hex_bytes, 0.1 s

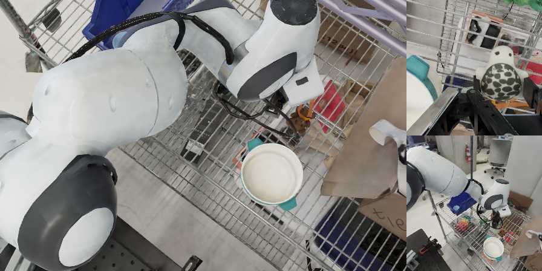R 160 1005 368, 8 99 -6, 38 2 92, 52. Camera 1075, 0 96 28, 100 0 0

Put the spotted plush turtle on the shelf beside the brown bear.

7FE7FF80B800800800DDD
